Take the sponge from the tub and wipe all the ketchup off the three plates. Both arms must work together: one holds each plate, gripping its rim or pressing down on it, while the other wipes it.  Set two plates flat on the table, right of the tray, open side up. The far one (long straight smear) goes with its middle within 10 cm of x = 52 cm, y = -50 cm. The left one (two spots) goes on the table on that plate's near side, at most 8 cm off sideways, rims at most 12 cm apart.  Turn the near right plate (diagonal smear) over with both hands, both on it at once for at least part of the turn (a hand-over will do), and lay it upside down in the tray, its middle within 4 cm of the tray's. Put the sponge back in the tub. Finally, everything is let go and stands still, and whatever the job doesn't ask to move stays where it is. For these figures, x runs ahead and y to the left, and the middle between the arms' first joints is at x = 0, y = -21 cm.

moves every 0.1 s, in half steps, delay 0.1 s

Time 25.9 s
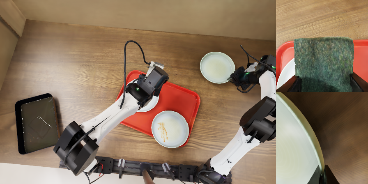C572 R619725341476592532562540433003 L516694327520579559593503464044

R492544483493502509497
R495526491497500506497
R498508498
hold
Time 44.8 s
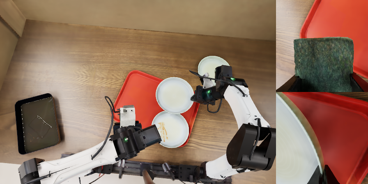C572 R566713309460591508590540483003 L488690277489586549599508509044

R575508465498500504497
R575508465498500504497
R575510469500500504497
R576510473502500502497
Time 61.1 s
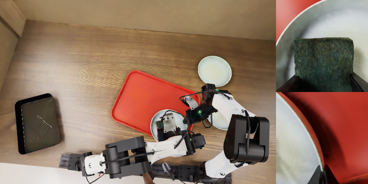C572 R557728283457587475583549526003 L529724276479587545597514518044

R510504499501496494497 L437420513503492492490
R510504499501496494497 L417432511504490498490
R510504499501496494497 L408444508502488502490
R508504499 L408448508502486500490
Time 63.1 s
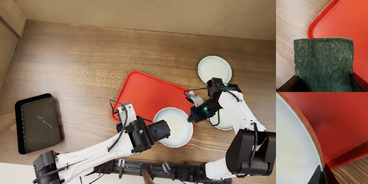C572 R558712283460588474584547528003 L489688278475587543592507539044

L472498501
L472500501
L474500501
L480498502
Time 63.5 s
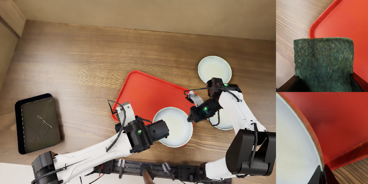C572 R558712283459588475584547528003 L487688278474586543591507540044

L488500501
L492502501
hold
hold
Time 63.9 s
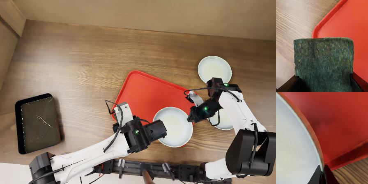C572 R558712283459588475584547528003 L485688279473586544591508540044

hold
hold
R498496502504500498497 L472506501500496498490
R494492505508500495497 L442512500502490498490
R495488507509500495497 L428512502502488498490
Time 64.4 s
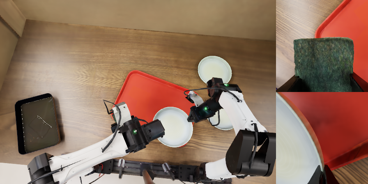C572 R558712283459588476584547528003 L481689278471586543591510541044

R495490509511500493497 L426514502504490498490
R495494509511500493497 L426516506504490500490
R495496507509500491497 L426516504502492500490
R494498505509500491497 L428516506502492502490
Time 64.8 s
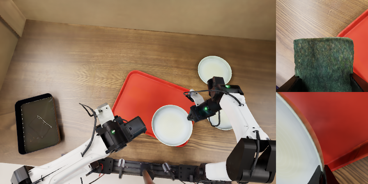C572 R557708285460590482585544530003 L467691278469585542587508549044

R496500502507500491497 L426516506502494502490
R498500500507500489497 L428516506500496502490
R498500500507500489497 L426516504500496502490
R498502500507500489497 L426518504498498504490
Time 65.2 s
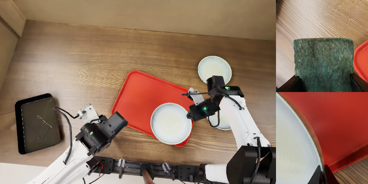C572 R556706287462592488586539533003 L453694279466585541582505557044

R498502498507500489497 L428520502496500504490
R498504498507502489497 L430520502494502503490
R498504496507502489497 L430520502494504503490
R499506494505502489497 L434522501492506501490
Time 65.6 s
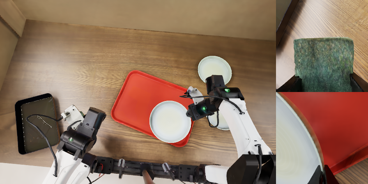C572 R555703289465594495587534536003 L438696279461583540575503566044

R499508492503502490497 L436524503490510501490
R499510494503500490497 L438524505490510499490
R499510494503500490497 L440524507492512497490
R500510496505502489497 L443524508496512496490
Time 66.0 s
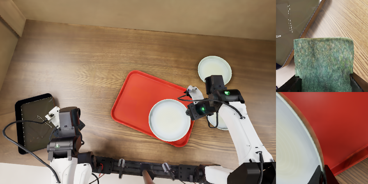C572 R554701290467595501588530537003 L423698279456582536568505573044

R500510496505502489498 L441524513495512494490
R499510494505502487497 L443528514495512492490
R499512494505502487498 L441528517497512492490
R500512496505502487497 L439526517499510492490
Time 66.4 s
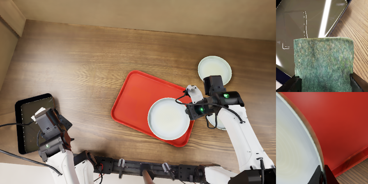C572 R553699291470595507589525539003 L409701278453582533564506576044

R502510496505502489497 L440524519501508494490
R502510496505502489497 L438522519503506494490
R502510498505504487498 L434520519505504493490
R500512498505504487498 L432514522508502495490
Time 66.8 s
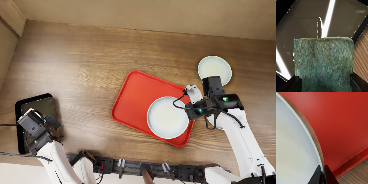C572 R552697292473595513589520540003 L397706277453584529561507579044

R502512498505504487498 L426510526508500497490
R502512498507504487498 L419504531510500499490
R504512500507504487498 L413500532512498501490
R502510500507504487498 L427516530512500503490
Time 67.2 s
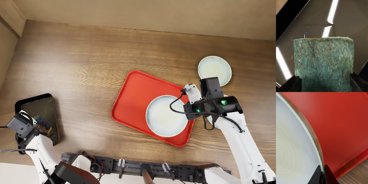C572 R551696293475595519590515541003 L385712277454585526557506582044

R502510502509504487498 L443532531512502503490
R504514500505504487498 L467526528510504499490
R508518495501504490498 L488536521508506495490
R509522495497504492498 L496540519508506497490
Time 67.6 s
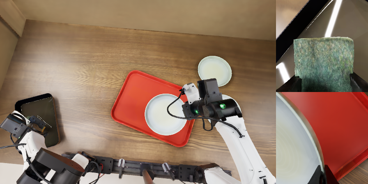C572 R550694294478594524590510542003 L376717279451583527555505584044

R507522493497502492498 L502548516506506495490
R507522493497502492498 L511548511503506492490
R507522493497502492498 L508538513505506493490
R506516495497502494498 L506530513506504495490
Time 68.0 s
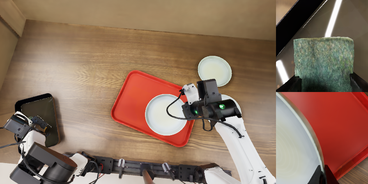C572 R550695294480595524591509541003 L375723279451583527555505583044

R504510498 L506530513506504495490
R502506500 L506528513506504495490
R500504500 L506522513506504495490
L506522513506504495490
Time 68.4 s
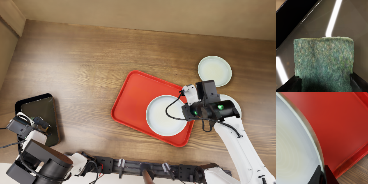C572 R551696294482595524591507540003 L375726279451583527555505583044

L506522513506504495490
L506524513505504493490
L508520513505504493490
L506512513506504495490
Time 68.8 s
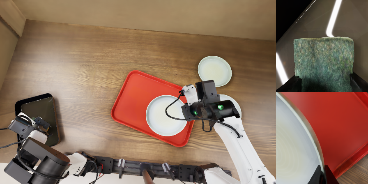C572 R551696294482595524591507541003 L376729279451583527555505583044

L504508514506504495490
L504508514506504495490
L504506514506504497490
L504506514506504497490
L503506512506504497490
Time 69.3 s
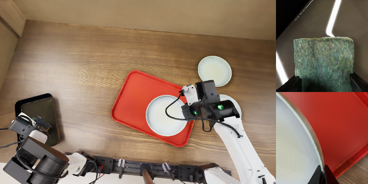C572 R551696294482595524591507541003 L376729279452583528555505583044

L505504509504504496490
L503502506
L500500504
hold
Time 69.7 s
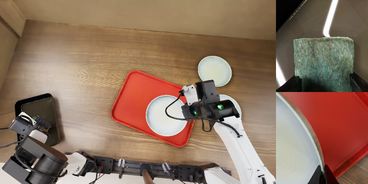C572 R551697294482596524591507541003 L376730281454583530557502582044

hold
hold
R493484511515500494498 L498498500500500502540
R484470522529502487498 L498498500500500502540
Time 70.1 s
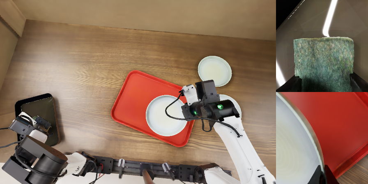C572 R550696294482595524591507541003 L376730281454583530557502582052

R485460526540504481498 L498472500500500500531
R493454525544508477498 L498446500500500500509
R502460522540510477498 L487410508505500508505
R508468519536512478498 L474384517508500513500
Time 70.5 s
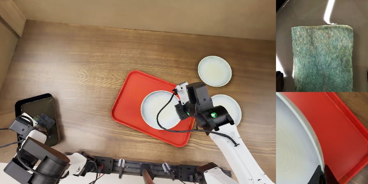C572 R544691299486589543590493544003 L380729279459587527557501582091

R510472517532512478498 L472380517510500515500
R510472519532512478498 L484392536513502509500
R508468521534510480498 L498402555518502502500
R512470519534510480498 L505414564520504498500
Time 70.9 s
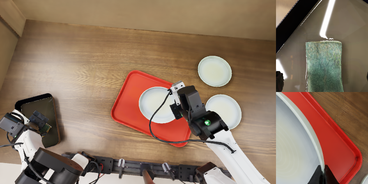C572 R541687303494581558589478540003 L378715280459586529558500582091

R512470517534510480498 L516426575525504493495
R512470517534510478498 L523436582529504489495
R512470517534510478498 L532444587528504485500
R514470517534510478498 L538450588528504481500
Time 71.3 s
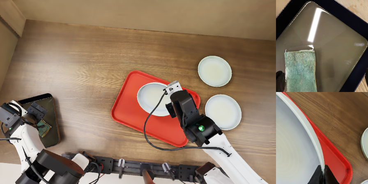C572 R539684307499570572588466534003 L382707291465586538561490579087

R514470519534510476498 L544456586526504477500
R514470517534510476498 L547462581523502473500
R514472517534510476498 L551460579521502471494
R514476515531510474498 L555456578519502472494
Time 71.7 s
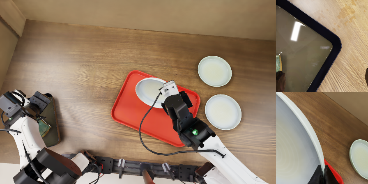C572 R536680311504555584586455526003 L389702303477585547561475575086

R514480515529510473498 L557456576519504472500
R514486515527512471498 L561456574517504472500
R512490515527512471498 L564458569517504470500
R512492515527512471498 L566458567515502468500
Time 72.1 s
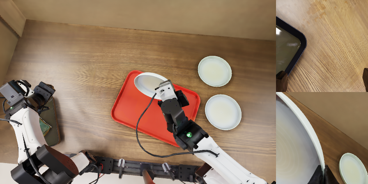C572 R533676314508537592583447515003 L399698313492584554559461570082

R511492513527510469498 L569456563513502468494
R511494513524512467498 L571456560510504467494
R511498511522512467498 L573456556510504467500
R511502509517510468498 L574456554508504467500
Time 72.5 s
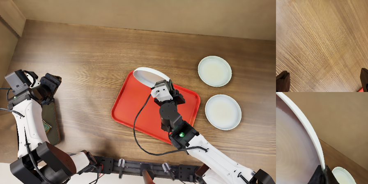C572 R531672318511518598580440502003 L410693322507582557554449567077

R511504507513510470498 L580454549506504467500
R509502507513510472498 L580454547504504467500
R507502507513510474498 L581454543502504466493
R505506508511508475498 L583454541500506466493
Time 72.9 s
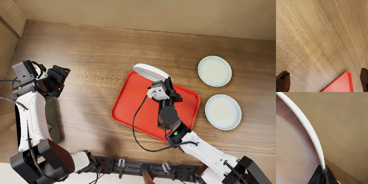C572 R530671321514503599575435491003 L422688329522579557548440564075

R505506508511508475498 L585454537500506466500
R506508503504508479498 L586452535498506466500
R508512501498506482498 L588452528496506464500
R512508497497506488498 L587454526494506466500
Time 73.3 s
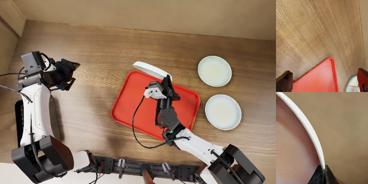C572 R529670323515495599570430485003 L435683333537576554540435564070

R510506497497506492498 L589454522492506467494
R510506497497506494498 L591452518490506467494
R510506497498506496498 L590452516490506467500
R508504497 L590452510488506467500
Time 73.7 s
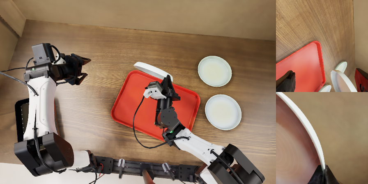C572 R530671322516495599568428485003 L448678336551572548533433566065

R506504499 L591452506486508467500
R504502500 L591452504486508467500
L591452500484508468494
L592452494482508468494
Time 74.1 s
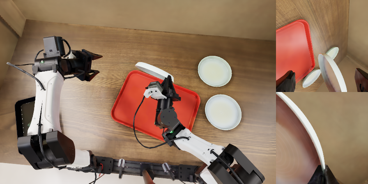C572 R531671322518495598567427484003 L462673337563567540526433570064

L590452494480508468500
L591450490479510470500
L591450486477510470500
L589452484479510472500
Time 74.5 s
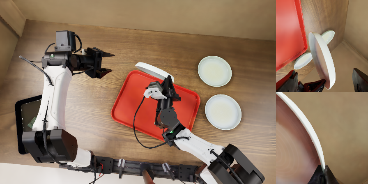C572 R531671322518495598567427484003 L476667335574561529521438575060

L589470490481508476495
L592486494484506480495
L588498498484504484500
L582518499483502490500
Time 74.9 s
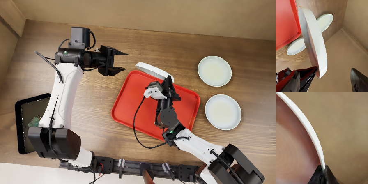C572 R531671322518495598567427484003 L490663334581554522519440578055

L577540503483500494500
L552542500483498496500
L544546499484496500500
L541542503488494501500
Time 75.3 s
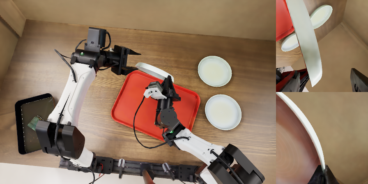C572 R531671322518495598567427484003 L501666336584551519518441579055

L545540503490496501500
L532538498486496504500
L524536499488496503500
L522530502492496503500
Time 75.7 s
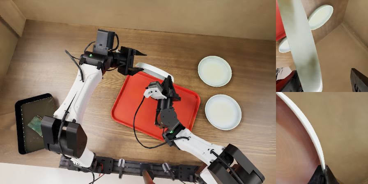C572 R531671322518495598567427484003 L507669337584551518518442580055

L524530499492498503500
L522530498492498503500
L518528498492498503500
L518526498494498503500
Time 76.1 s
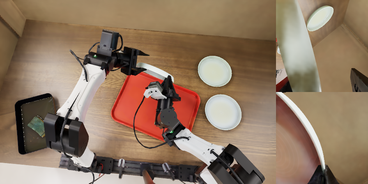C572 R531671322518495598567427484003 L510671338584551519517443580055

L520526500494498503500
L520526498494498503500
L514526496492498501500
L509524495492498501500
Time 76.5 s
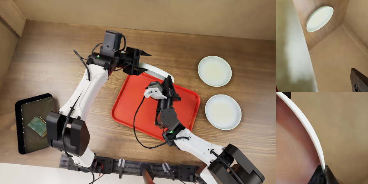C572 R531671322518495598567427484003 L512672338584551519517443580055

L508520495494500503500
L508518495494500503500
L508516495
L508514495
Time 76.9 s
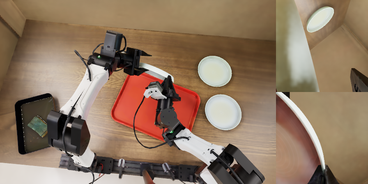C572 R531671322518495598567427484003 L512673338584552519517443581055

L506512495
L502510498
L500508498
L500506498
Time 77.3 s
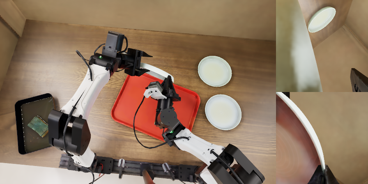C572 R531671322518495598567427484003 L513675338583552518517445581055

L500502498500500500460
L500500500500500500460
L500498500500500500465
L497492506504498500483
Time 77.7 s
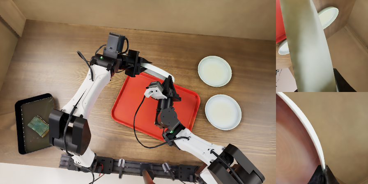C572 R531671322519496598567427483003 L513676337583553516518447583016

L497492506504498500485
L497494506504500500485
L498494504504500500485
L498494504
L500494504
L500494504
L500494504
L500494504
L500494502
L500494502
L500494502
L500494502
L500494502
L500496502
L500494502
L500496502
R498500500500498500528 L498496502
R498500500500498500528 L500496502
R500502500500500500517
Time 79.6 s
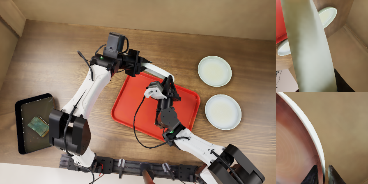C572 R531671322518495598567427484020 L513676338583553518518444581015

R506504499 L500498496
R506504499 L500498496
R506504499 L502498496
R506504499 L499498494
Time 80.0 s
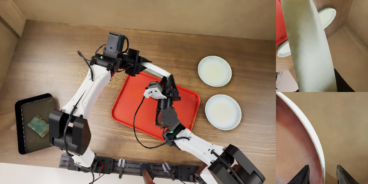C572 R530671322517495598567427485029 L513675338583553518518444581015

R506504499 L500500496
R500504480
R498506460
R509492439501502508506 L506512481509506495490
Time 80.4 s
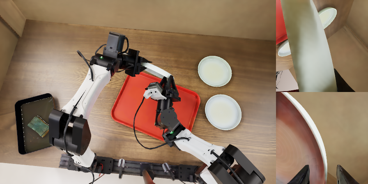C572 R530672321516496599566427486029 L513675338583553518518444581015

R528472430504502516506 L510524467523512491490
R532470446506502517500 L507532459519512494490
R551474474505500526513 L508532447520514496490
R566484497501498528513 L512524448528518495490
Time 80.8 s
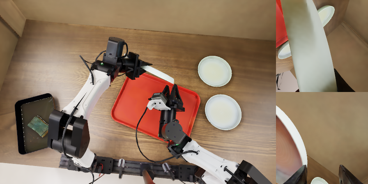C572 R533668311516495599570430486037 L514679336586548520518437575015

R575478506504496536507 L514526442530520495490
R573476502507490545513 L517532436532522494490
R570488496505486546512 L519536434533522492490
R554494494503484542506 L517532438530520495490
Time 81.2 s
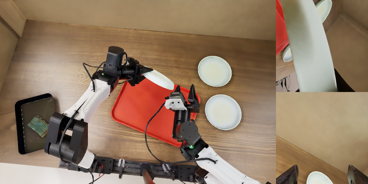C572 R547666310519498598579440484056 L515683331589540521519424562015

R549498486503484546512 L517534436532522494490
R550506480502484550512 L517536432536522494490
R536508484501486542506 L513530440528518495490
R532510478501486546511 L515534434530520495490
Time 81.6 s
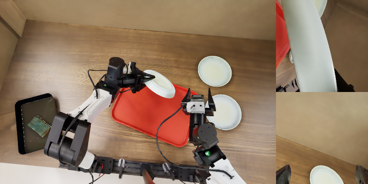C572 R559666307516502599589457486069 L518688325593532519520414546015

R535524472497484549511 L517536434537522492490
R538528466498488551512 L518550424542526493490
R525520469500488550507 L519566419538526496490
R511522473499486546510 L516576426532524496490
